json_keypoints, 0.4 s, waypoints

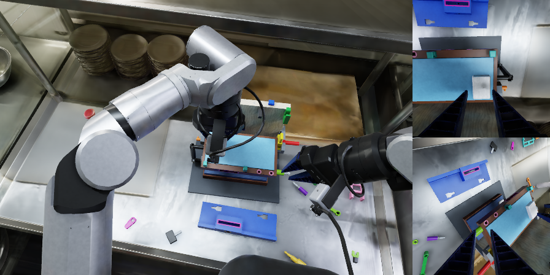R 407 -91 202, 0 58 -82, 30 78 55, 26. L 470 98 208, -5 0 -100, -6 100 1, 42. Camera 95 54 851, 50 10 -86, 19 -98 0
{"right": {"points": [407.0, -160.2, 299.7, 400.2, -108.6, 189.1, 414.0, -73.0, 214.4]}, "left": {"points": [475.6, 97.3, 327.6, 468.1, 128.6, 207.9, 471.8, 66.7, 207.6]}}

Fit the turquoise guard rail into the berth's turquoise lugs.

{"right": {"points": [406.0, -160.7, 304.0, 399.3, -109.7, 193.2, 412.8, -73.7, 218.4]}, "left": {"points": [475.1, 98.5, 332.4, 469.6, 130.9, 212.7, 473.7, 68.0, 212.1]}}
